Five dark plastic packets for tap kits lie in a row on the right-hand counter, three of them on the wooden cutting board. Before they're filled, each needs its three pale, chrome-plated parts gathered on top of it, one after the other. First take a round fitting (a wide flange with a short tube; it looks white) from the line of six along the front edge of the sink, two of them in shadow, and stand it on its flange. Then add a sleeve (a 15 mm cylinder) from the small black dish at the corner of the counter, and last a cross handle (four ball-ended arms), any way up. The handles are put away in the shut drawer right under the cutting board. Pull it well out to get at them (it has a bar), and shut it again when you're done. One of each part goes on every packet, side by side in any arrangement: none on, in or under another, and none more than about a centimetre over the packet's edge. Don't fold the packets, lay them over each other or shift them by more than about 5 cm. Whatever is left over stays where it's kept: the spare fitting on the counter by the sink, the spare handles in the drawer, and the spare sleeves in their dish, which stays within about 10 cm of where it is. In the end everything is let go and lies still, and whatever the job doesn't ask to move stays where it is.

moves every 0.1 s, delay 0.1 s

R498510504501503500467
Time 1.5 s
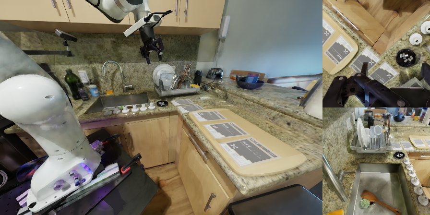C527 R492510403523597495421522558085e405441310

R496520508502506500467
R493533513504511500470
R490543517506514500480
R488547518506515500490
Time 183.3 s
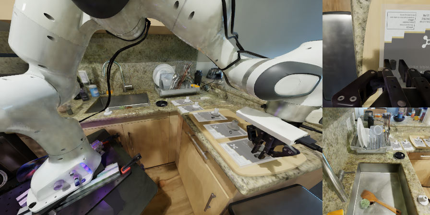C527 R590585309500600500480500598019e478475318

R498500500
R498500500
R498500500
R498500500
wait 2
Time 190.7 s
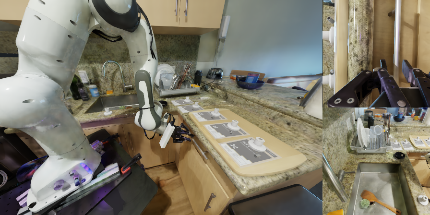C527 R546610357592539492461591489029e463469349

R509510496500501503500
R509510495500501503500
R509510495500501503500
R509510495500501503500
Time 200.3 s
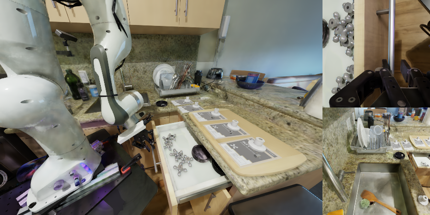C527 R486614342551584482415548480024e442449334

R490470506500502501500
R488461506501503503500
R496456503501508507500
R504455499502513511500
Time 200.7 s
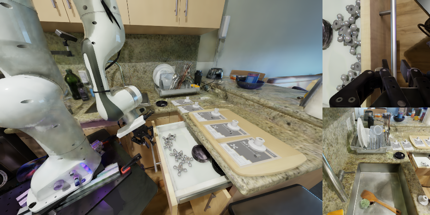C527 R485608344548585480412545483024e435446329

R512456495502517514500
R515458492502518516500
R516461491502519518500
R516463491502520519500
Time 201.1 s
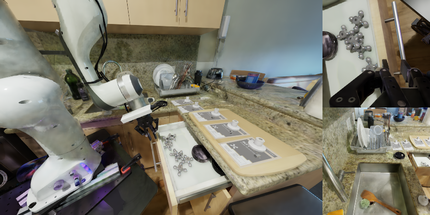C527 R490596344533591474406534499024e423442319

R519467492501521518500
R522471497501521517500
R522479501502521511500
R521488503503523506500
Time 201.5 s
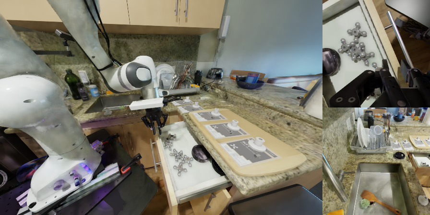C527 R496585342512596474404518522024e417441314

R519495502503524503500
R519500502503526502500
R520503503503528501500
R522505504503529500500
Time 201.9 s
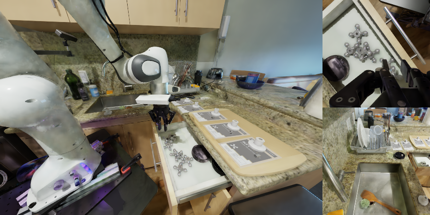C527 R501581343505598480410513541024e418441314

R522506504502529500500
R523507504502529500500
R524507504503530500500
R525508503503530500500
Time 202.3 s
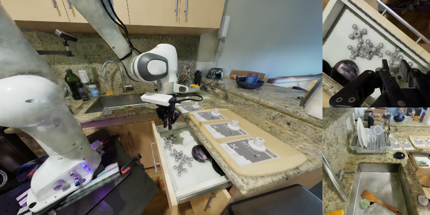C527 R508580344501599487426510567024e423442316

R525508503503530500500
R525509503503529500500
R519510503502522500500
R517510503501519500500
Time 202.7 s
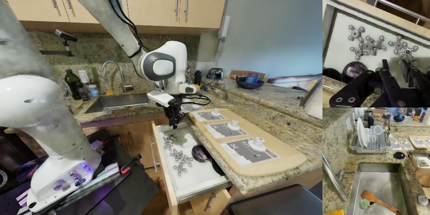C527 R515579345499600494447505585024e426442318

R515511503501518500500
R514510503501517500500
R511510502500514500500
R510510502499513501500
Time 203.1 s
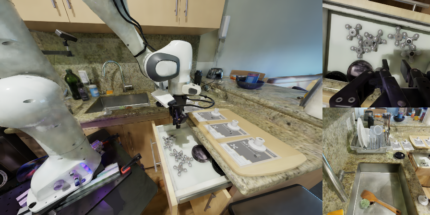C527 R519579346500600498460502592024e428443319

R510510502499513501500
R511510503500514501500
R511511502500513501500
R508512501499510501500
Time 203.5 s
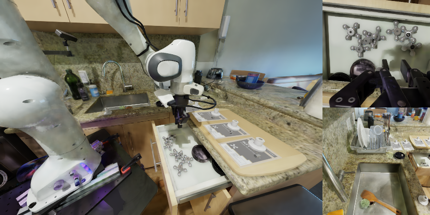C527 R521578347501600501470499595024e430443320

R505512501498507501500
R502512501497504501500
R501511501497503502500
R501511501497503502500
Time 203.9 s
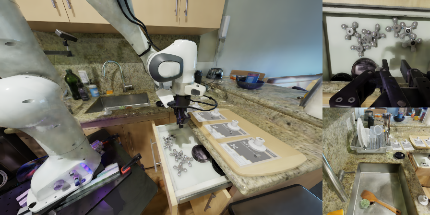C527 R523578347501600502474498597024e431443320

R501511501497503502500
R501510501498502501500
R500508502
R500504502
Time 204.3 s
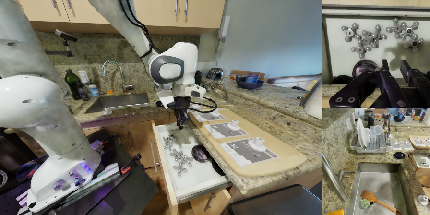C527 R523581347500600501476499597024e432444321

hold
hold
R500497499
R500498499
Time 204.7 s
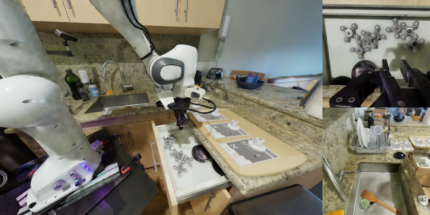C527 R523582347500600500477500597024e433444322

R499498499
R499498498
R499498498
R499498498
R499498498
R499498499
R498499499
R498500499
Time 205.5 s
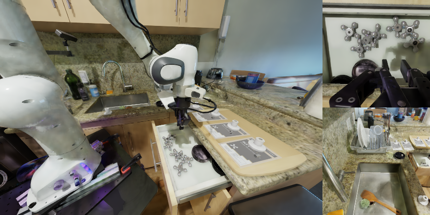C527 R523581347500600500476500597024e433444322

R497500499
R497501499
R497501499
hold
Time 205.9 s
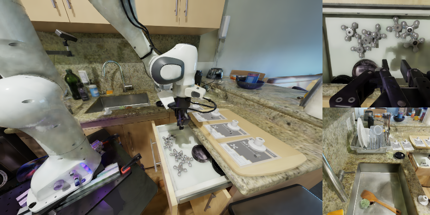C527 R523581347500600500476500597024e433444322

hold
hold
hold
hold
R503505491500505500515
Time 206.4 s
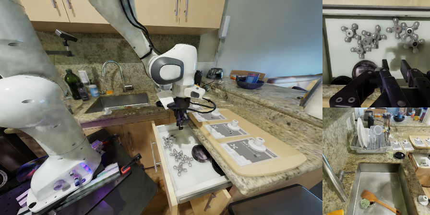C527 R523581347500600500476500597024e433444322

R505509481500509500515
R507516470500515500512
R509521463501519500500
R510526460501521500500
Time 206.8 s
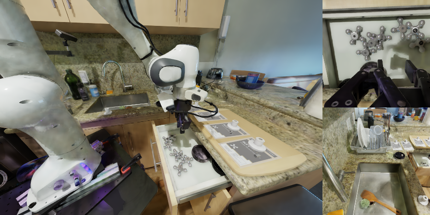C527 R523583341500600500484500599039e434444321

R511528461501522501500
R512529461501523501500
R513529462501523501500
R513529463501522500500
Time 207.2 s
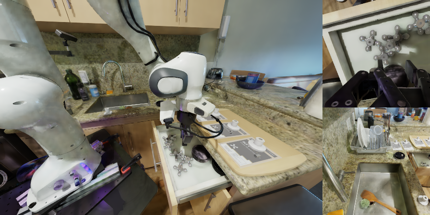C527 R524588330500600501502499600039e437445321

R514527466501520500500
R513523474500517500500
R513523482500513500500
R513523488500509500500
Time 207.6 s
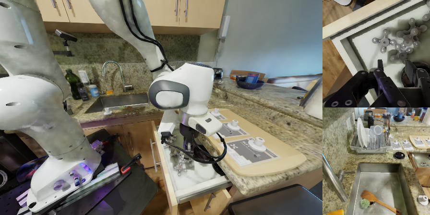C527 R526595318500600502523498597039e443447321

R512523492500507500500
R511522494500505500500
R511519496500503500500
R510517498
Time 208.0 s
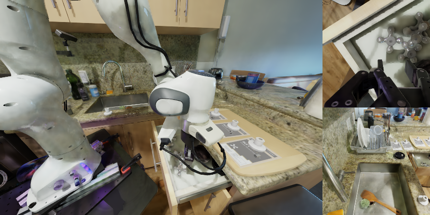C527 R526599315501600502529498596039e447449323

R510516500
R510516501
R509517501
R509516501
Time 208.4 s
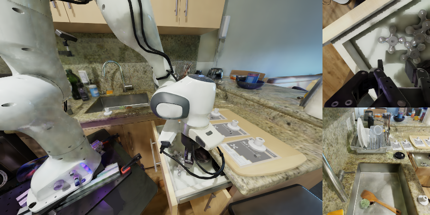C527 R527602314501600501531499595039e450451324

R509513501
R509510501
R509508502
R508507502
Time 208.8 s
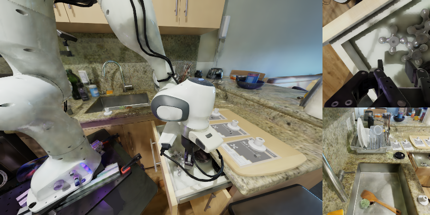C527 R527604314501600501531499595039e452452324

R508507502
R507507501
R505505500
R503503500
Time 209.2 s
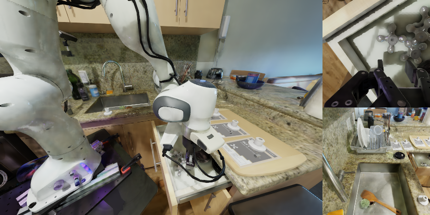C527 R529605314501600502531498595039e453453325

hold
hold
R499498501
R498498500
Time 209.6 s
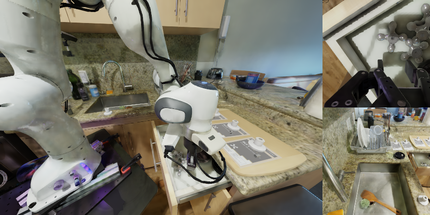C527 R529606314501600501530498595039e455454325

R498498500
R498498500
R498498501
R498498501
R498498501
R498498501
R494507503500500500490
R489517505500500500490
R488525505500500500493
R490530503
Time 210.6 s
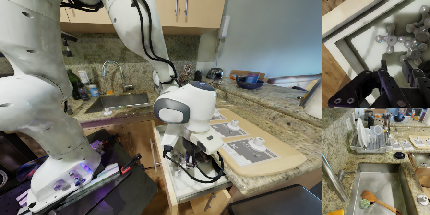C527 R528607316501600502531498595029e455454325

R494530500
R498523498
R500520498
R502518498
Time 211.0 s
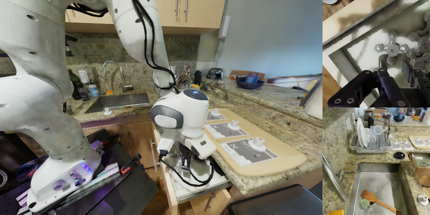C527 R525614316501600502531498595030e459456326

R503516499
R504517499
R505517499
R505515499
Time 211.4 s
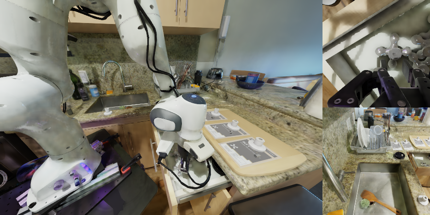C527 R525616316501600502531498595030e461458326

R505515499
R505515499
R505513499
R505511499
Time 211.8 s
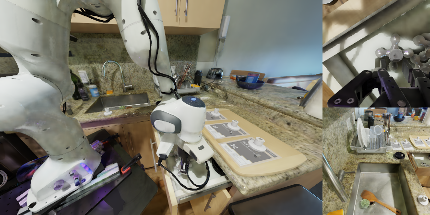C527 R525619316501600502531498595030e463459326

R505509499
R504507499
R504506499
R502505499
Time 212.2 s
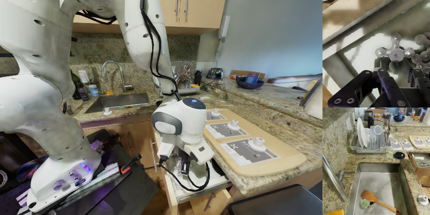C527 R525620316501600502531498595030e464460327

R501503500500500501470
R500501500500500500470
R500499500500500500474
R499498500500500500483
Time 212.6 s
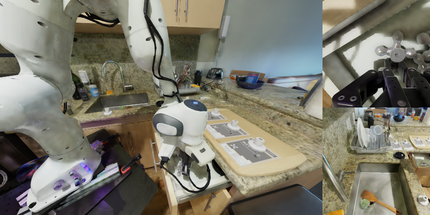C527 R526622316500600501531498595016e465462327

R499498500500500500485
R499498500500500500485
R499498500500500500485
R499498500
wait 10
R498500500
hold
hold
R497497499
R495494499
R493490498
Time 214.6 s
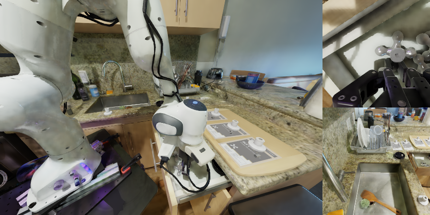C527 R526621316501600502531498595015e465461327

R492487498
R493480499
R495475501
R499462502
